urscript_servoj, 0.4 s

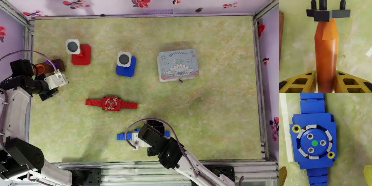R joints 54 95 60 -40 -4 -35, 193 -25 61, 9 24 -97, 100 0 9, 92. L joints 18 124 94 -55 7 79, 417 416 37, 12 -8 -99, -88 -48 -6, 18. Camera 307 20 862, 9 0 -100, -2 -100 0
servoj([0.9348, 1.6555, 1.0447, -0.6988, -0.0683, -0.6184]) # right
rq_move(1) # right
servoj([0.3120, 2.1577, 1.6439, -0.9679, 0.1199, 1.3839]) # left
rq_move(205) # left

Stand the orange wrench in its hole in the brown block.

servoj([0.9393, 1.6674, 1.0455, -0.7265, -0.0949, -0.6253]) # right
rq_move(0) # right
servoj([0.2997, 2.1933, 1.6373, -1.0156, 0.0685, 1.4486]) # left
rq_move(243) # left
